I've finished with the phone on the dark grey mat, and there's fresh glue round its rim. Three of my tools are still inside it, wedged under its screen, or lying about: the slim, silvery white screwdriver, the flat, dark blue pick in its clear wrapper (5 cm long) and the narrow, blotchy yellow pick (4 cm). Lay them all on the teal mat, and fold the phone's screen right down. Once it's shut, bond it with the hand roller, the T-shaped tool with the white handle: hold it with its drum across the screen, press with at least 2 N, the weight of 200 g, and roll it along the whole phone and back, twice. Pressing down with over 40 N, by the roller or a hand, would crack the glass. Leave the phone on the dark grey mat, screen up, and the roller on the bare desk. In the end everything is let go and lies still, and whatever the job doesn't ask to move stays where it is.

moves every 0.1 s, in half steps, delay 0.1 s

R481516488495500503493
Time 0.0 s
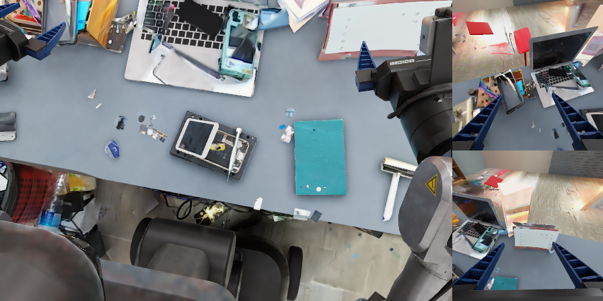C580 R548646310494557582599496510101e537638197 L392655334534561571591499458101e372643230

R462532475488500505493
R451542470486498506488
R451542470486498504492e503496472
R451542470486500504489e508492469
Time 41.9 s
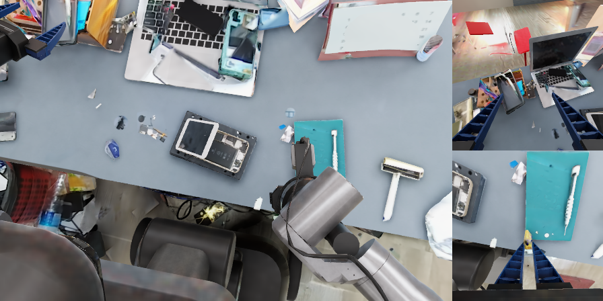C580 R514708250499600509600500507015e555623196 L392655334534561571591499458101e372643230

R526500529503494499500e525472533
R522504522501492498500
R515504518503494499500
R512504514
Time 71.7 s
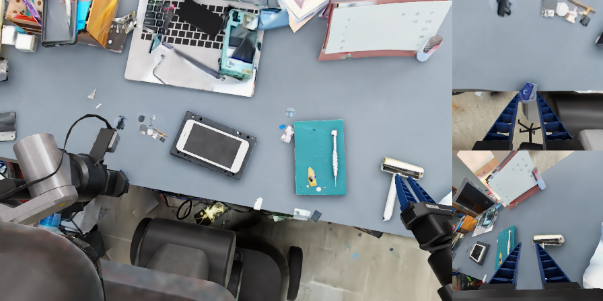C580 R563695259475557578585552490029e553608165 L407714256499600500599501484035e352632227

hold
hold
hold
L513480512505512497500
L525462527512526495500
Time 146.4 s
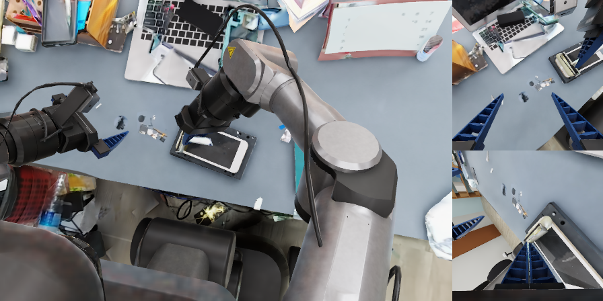C580 R450705279438570464569570518002e518620255 L411694293543581539568500426100e333605235

R494508505
R494508505
R494508505
R494506505
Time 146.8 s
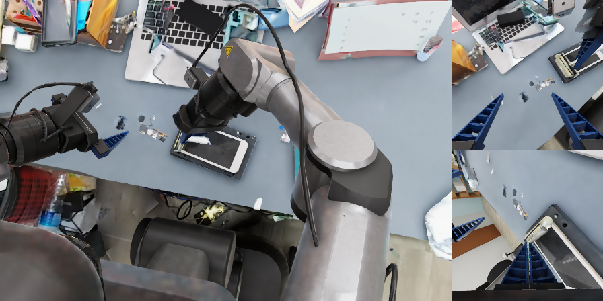C580 R448705279438570464569570518002e516620255 L411694293543581539568500426100e333605235

R501508503
R508510501
R513512500
R518512497
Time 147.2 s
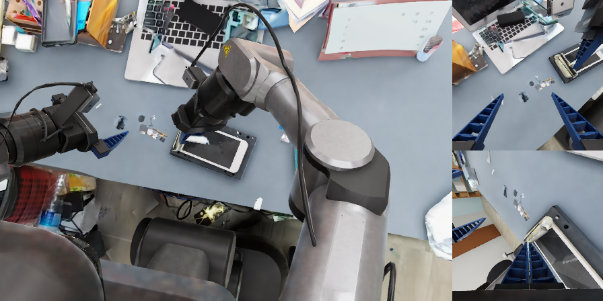C580 R448705279438570464569570518002e516620255 L411694293543581539568500426100e333605235

R520512496
R525512495500500494499
R525512493500500494499
R525514493
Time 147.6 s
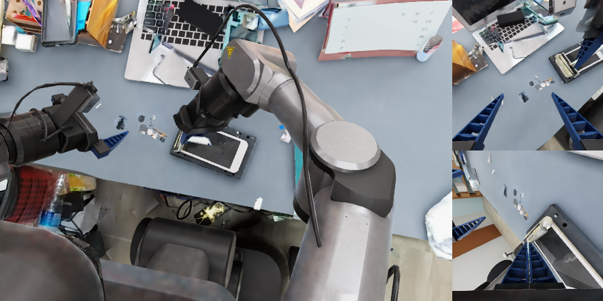C580 R449705279437570465568571518002e518620255 L411694293543581539568500426100e333605235

R525514493
R525514493500500494499
R527514494498500493499
R525514493
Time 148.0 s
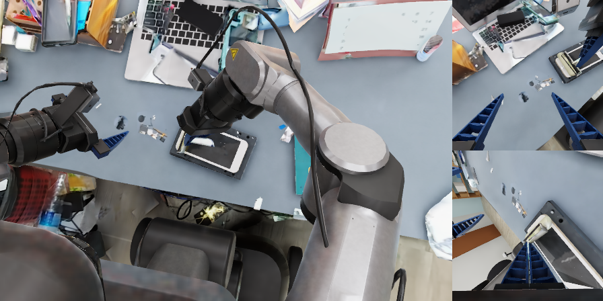C580 R451705278438570464569570518002e520620254 L411694293543581539568500426100e333605235

R527512494
R528512492
R528514492
R525514493500500494499
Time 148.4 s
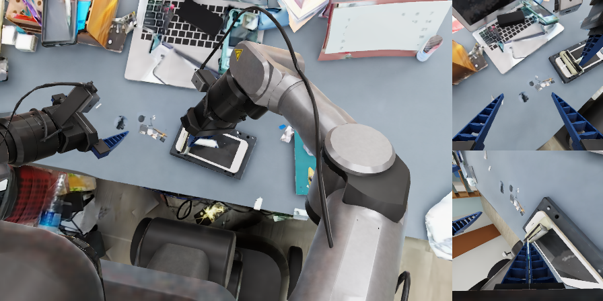C580 R453705277438570464569570517002e521620254 L411694293543581539568500426100e333605235

R523512493500500494499
R525512493500500494499
R525514493
R525514493
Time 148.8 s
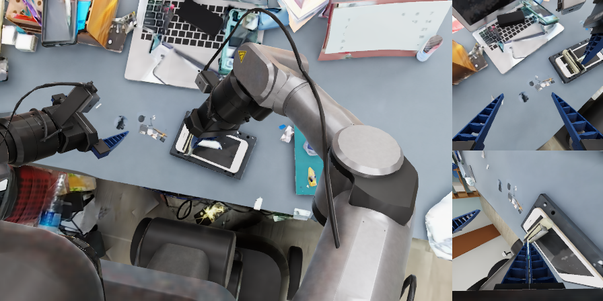C580 R455705277439570464570569517002e524620254 L411694293543581539568500426100e333605235

R526512491
R526512491
R525514493500500494499
R523514493500500494499
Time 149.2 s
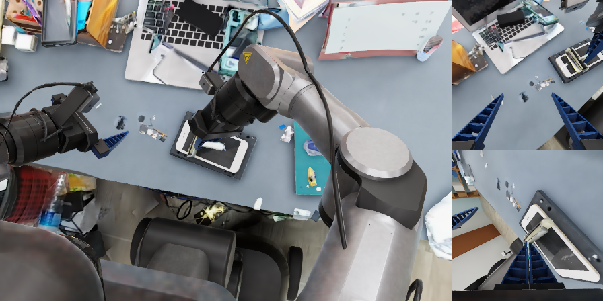C580 R457704276439571464570569517002e526619253 L411694293543581539568500426100e333605235

R523512493500498494499
R526512491500498494499
R526514491500498494499
R526514491
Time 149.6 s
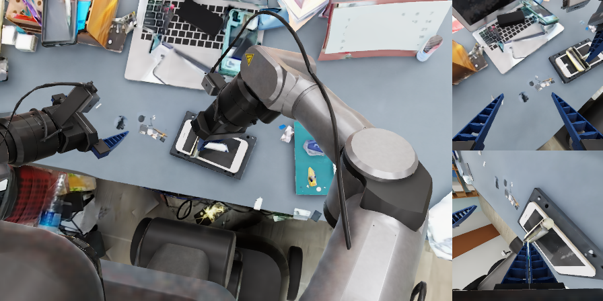C580 R459704275440571464571569517002e527619252 L411694293543581539568500426100e333605235

R526512491
R528512492
R526514491
R526512491500500494499
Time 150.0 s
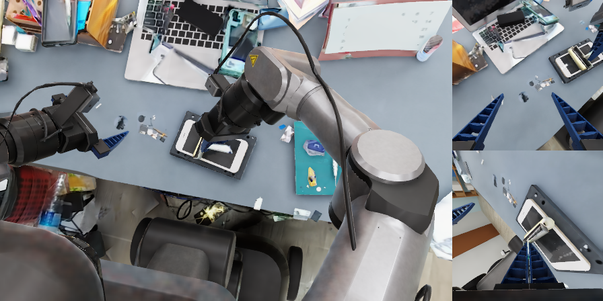C580 R461704274440571464571568517002e529619252 L411694293543581539568500426100e333605235

R526512491498500493499
R526514491
R526512491
R526512491
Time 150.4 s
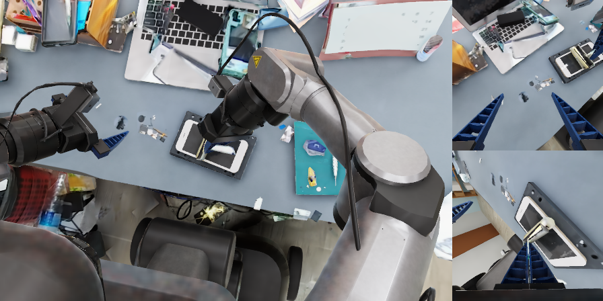C580 R462704274441572463572568517002e530618251 L411694293543581539568500426100e333605235

R526512491
R526512491
R526512491
R526512491500500494499
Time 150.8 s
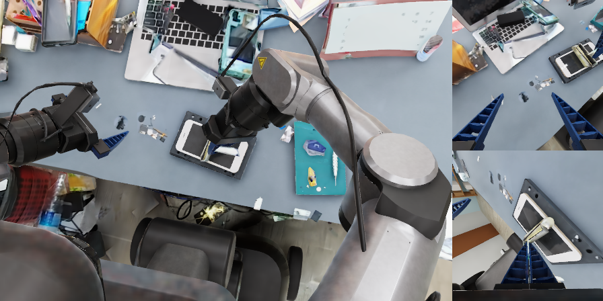C580 R465704273441572463572568516002e532618251 L411694293543581539568500426100e333605235

R524512491500500494499
R523512493
R523512493
R526512491
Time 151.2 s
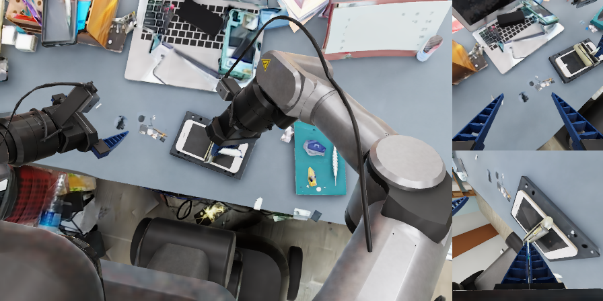C580 R467704272441572463572567516002e533618250 L411694293543581539568500426100e333605235

R526512491
R523512493498500493499
R523512493498500493499
R526512491
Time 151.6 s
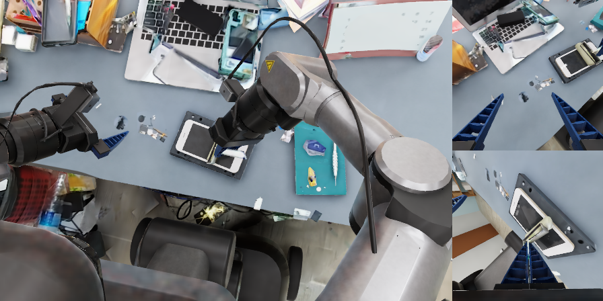C580 R468704271442572463573567516002e535617249 L411694293543581539568500426100e333605235

R523512493
R519512493
R516512495
R516512495
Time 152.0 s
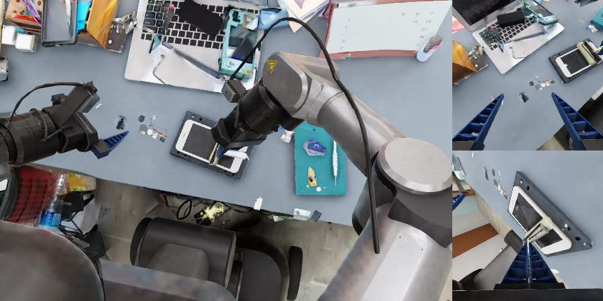C580 R469704271442573463573566516002e535617249 L411694293543581539568500426100e333605235

R514512496
R514512496
R514512496
R514512496
R514512496
R514512496
R514512496
R514512496
R514512496
R518512495
R523512493
R526512491
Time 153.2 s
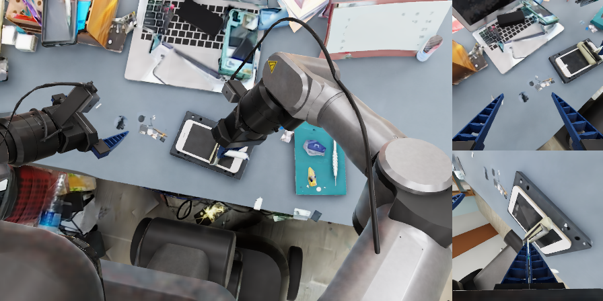C580 R470704271442573463573566516002e536617249 L411694293543581539568500426100e333605235

R526512491
R523512493
R524512491500500494499
R526512491500500494499
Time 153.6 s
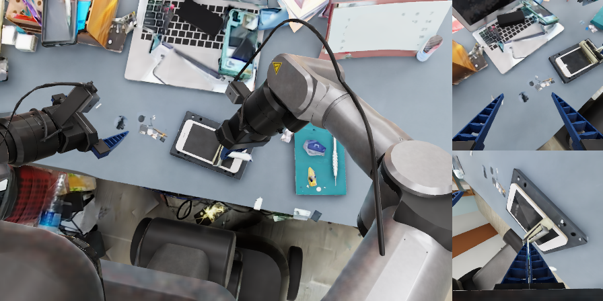C580 R472704270443573463573566516002e537617248 L411694293543581539568500426100e333605235

R526512491500498494499
R523512493
R526512491
R526512491
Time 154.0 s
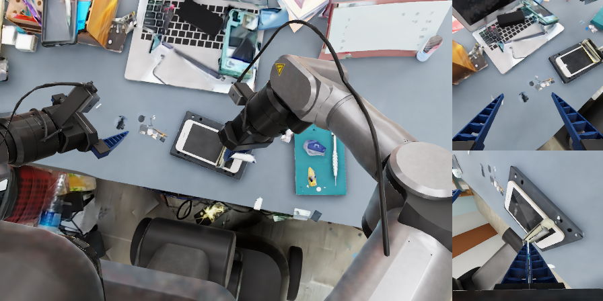C580 R473704269443573462574565516002e538616248 L411694293543581539568500426100e333605235

R526512491
R526512491498500493498
R526510491498500493498
R526510491
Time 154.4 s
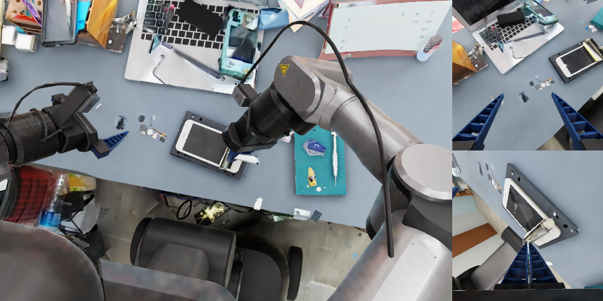C580 R475704268444574462575565515002e539616247 L411694293543581539568500426100e333605235

R525512493
R523512493
R523510493
R523510493
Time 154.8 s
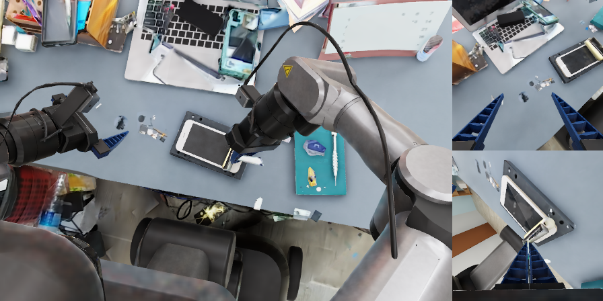C580 R477704268444574462575564515002e541615247 L411694293543581539568500426100e333605235

R523510493
R523510493
R523510493500500494499
R516508497
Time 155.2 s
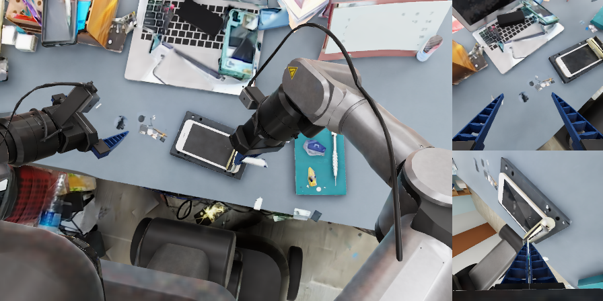C580 R479704267445574462575564515002e542615246 L411694293543581539568500426100e333605235

R507508498501500498499
R504508501
R501506503
R499506502
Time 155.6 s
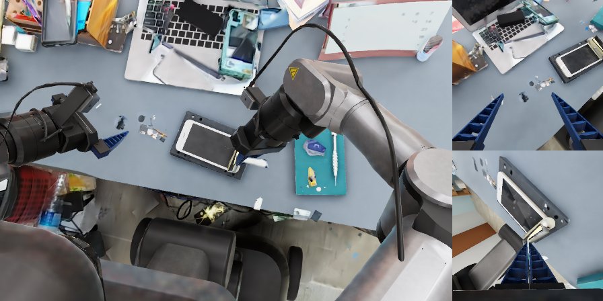C580 R480704267445574462575564515002e542615246 L411694293543581539568500426100e333605235

R497506503
R494506505
R494506505
R492506506
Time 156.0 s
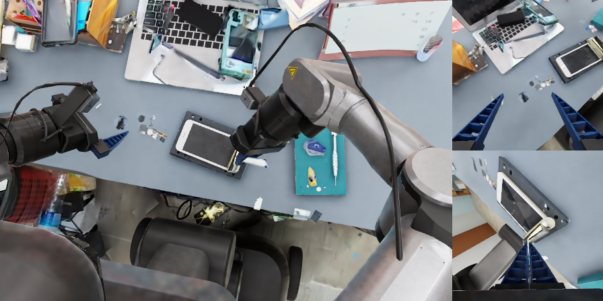C580 R480704267445574461576564515002e542615246 L411694293543581539568500426100e333605235

R492506506
R492506506
R492506506502500501499
R492506506
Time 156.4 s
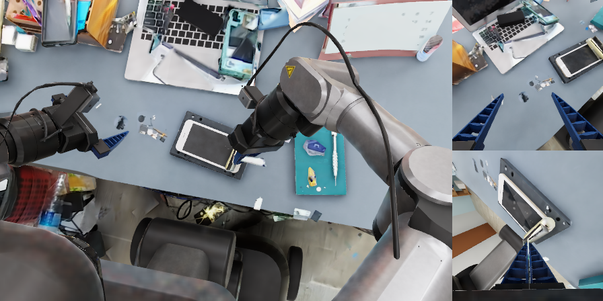C580 R479704267445574461576564515002e541615247 L411694293543581539568500426100e333605235

R490506505
R490506505
R488506505
R487506506
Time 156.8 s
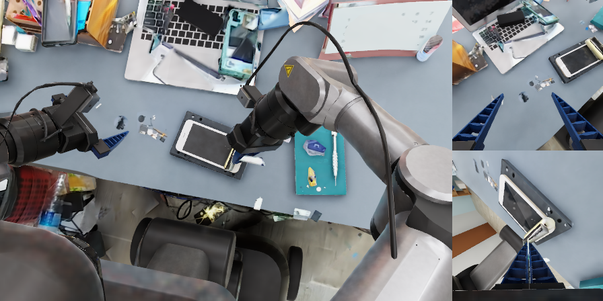C580 R478704268445574461575564515002e540615247 L411694293543581539568500426100e333605235

R487506506
R490506505
R490506505504500501499
R490506505
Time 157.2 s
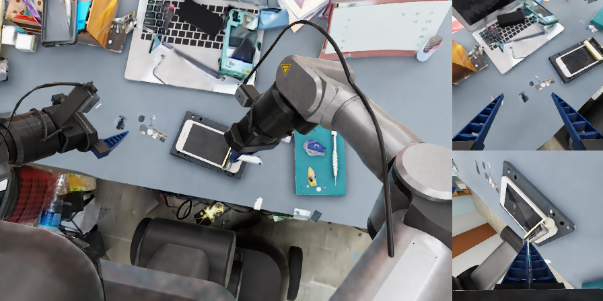C580 R477704268445574461575564515002e540616247 L411694293543581539568500426100e333605235

R488506505
R488508505
R488508505
R490506505
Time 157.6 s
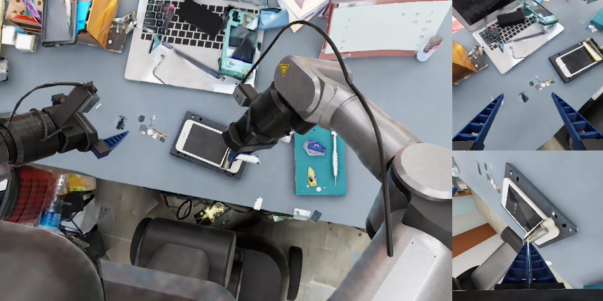C580 R475704269444574462575564515002e539616247 L411694293543581539568500426100e333605235

R488506505
R488506505
R490508505
R490508505
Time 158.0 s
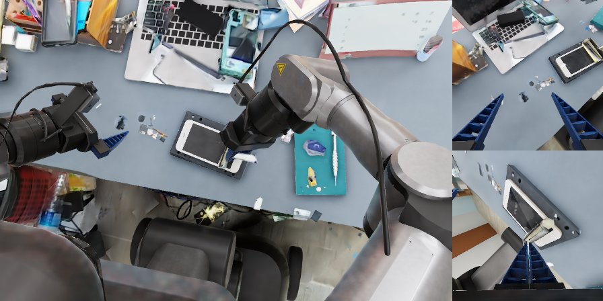C580 R474704269444574462575565515002e538616248 L411694293543581539568500426100e333605235

R490506505
R491508503502500501499
R491508503
R491506503
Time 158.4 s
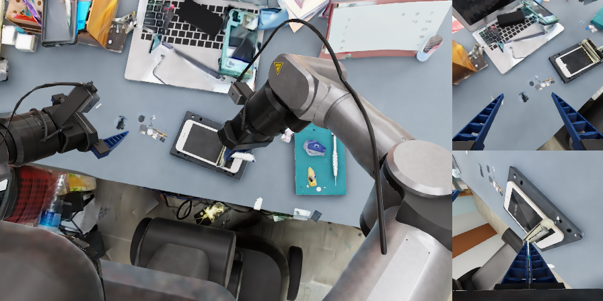C580 R473704270444574462575565515002e537616248 L411694293543581539568500426100e333605235

R491506503
R488508505
R488508505
R491506503
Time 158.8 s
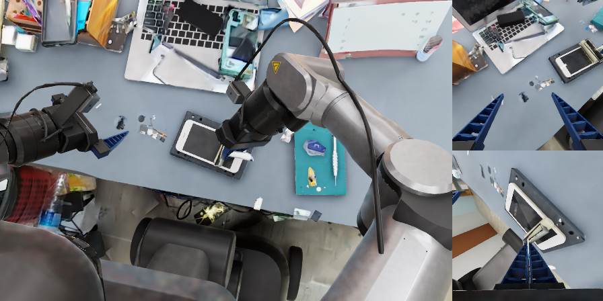C580 R472704270444573462574565515002e537617249 L411694293543581539568500426100e333605235

R491506503502500501499
R491508503
R488508505
R491506503
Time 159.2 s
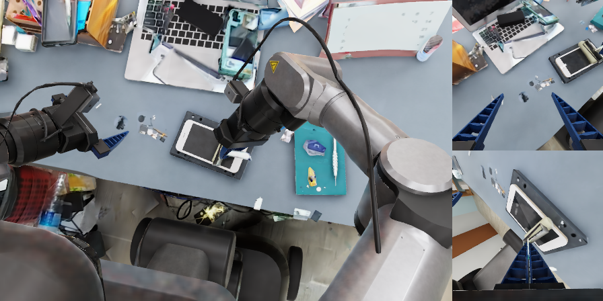C580 R471705271443573462574565515002e536617249 L411694293543581539568500426100e333605235

R491506503
R491508503
R488508505
R491508503502500501499
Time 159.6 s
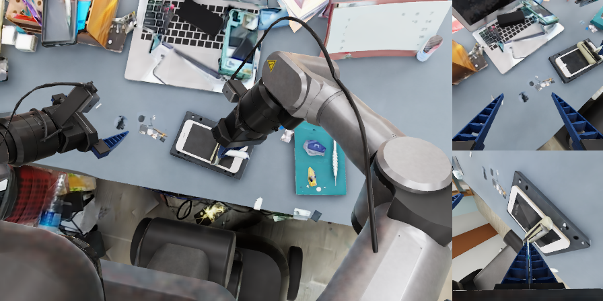C580 R470704271443573462574566515002e535617250 L411694293543581539568500426100e333605235

R491506503
R491506503
R491508503
R489508503
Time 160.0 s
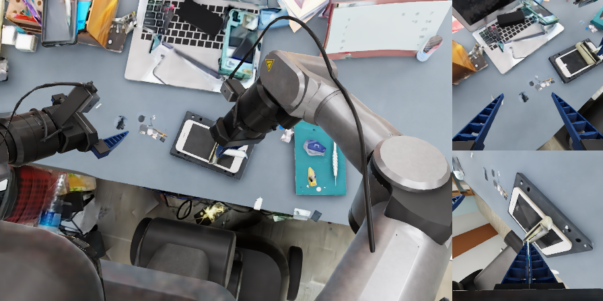C580 R469705271443573462574566516002e534617250 L411694293543581539568500426100e333605235

R489506503
R492506504
R495508503
R496508501
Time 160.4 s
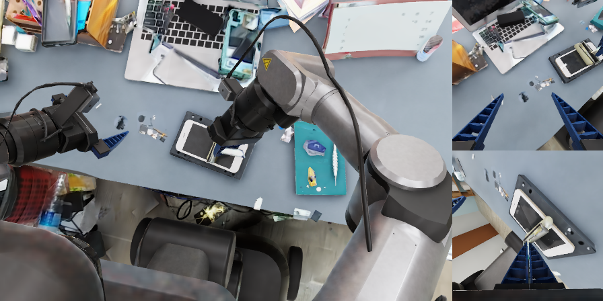C580 R468705272442573462574566515002e533617250 L411694293543581539568500426100e333605235

R497506501
R497506501
R497506501
R497506501
R497506501
R497506501
R497506501
R497506501
R497506501
R497506501
R496506501502500501499
R493506502
R491508503
R491508503
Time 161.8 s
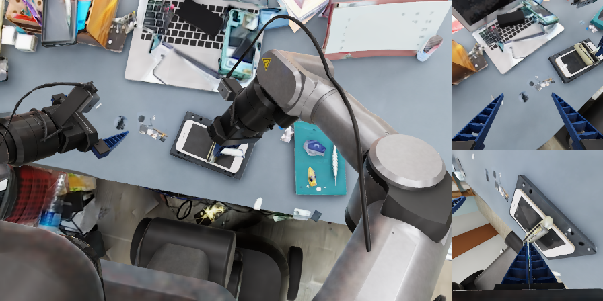C580 R467705272442573462573566515002e533618250 L411694293543581539568500426100e333605235

R491506503
R491506503
R491508503504500501499
R491508503
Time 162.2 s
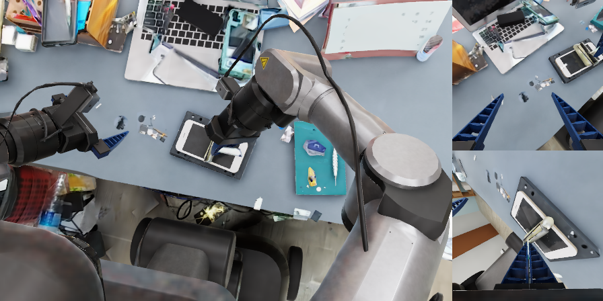C580 R466705272442572463573567516002e532618251 L411694293543581539568500426100e333605235

R491508503
R491508503
R491508503
R491508503
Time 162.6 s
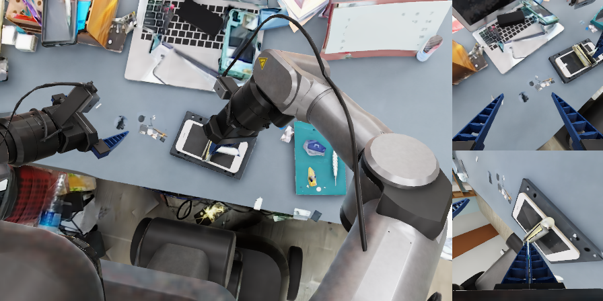C580 R465705273441572463572567516002e532618251 L411694293543581539568500426100e333605235

R491508503
R491506503
R491508501
R491508501
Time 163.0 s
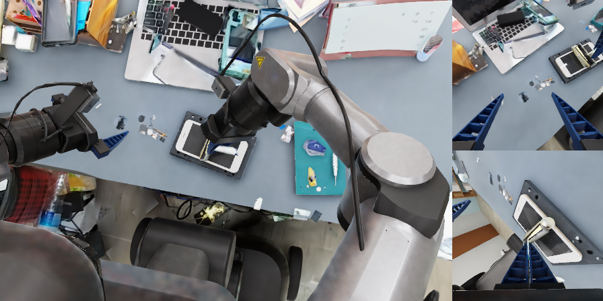C580 R464705273441572463572567516002e531618251 L411694293543581539568500426100e333605235

R491508503
R491508501
R493508502
R493508502
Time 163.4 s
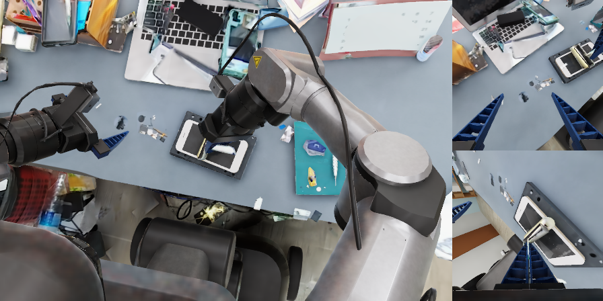C580 R463705274441572464572567516002e530618251 L411694293543581539568500426100e333605235

R493508502502498501499
R493508502
R493508502
R491506501
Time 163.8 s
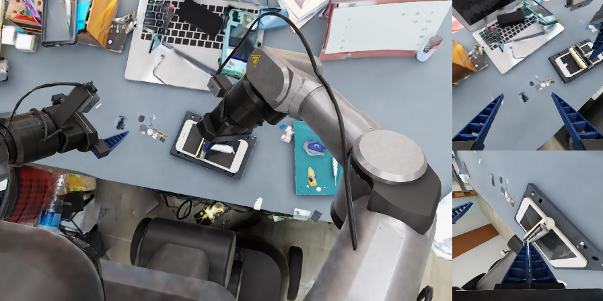C580 R462705274441572463572568516002e529619252 L411694293543581539568500426100e333605235

R491506501
R491508501
R491508501
R493508502
